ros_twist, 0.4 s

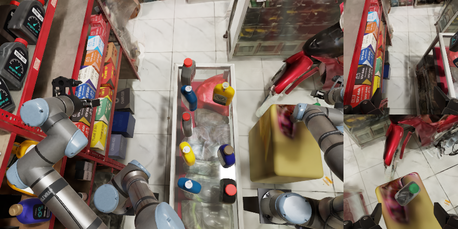R 534 -654 100, 35 -16 -92, -40 -92 0, 87. L 370 444 435, 49 0 -87, 2 -100 1, 88. Camera 20 2 1246, 34 11 -93, 5 -99 -10

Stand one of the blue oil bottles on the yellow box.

right_twist: {linear: {x: -0.031, y: 0.053, z: 0.070}, angular: {x: 0.00, y: -0.06, z: 0.71}}
right_gripper: {position: 0.087}
left_twist: {linear: {x: 0.000, y: 0.000, z: 0.000}, angular: {x: 0.00, y: 0.00, z: 0.00}}
left_gripper: {position: 0.088}
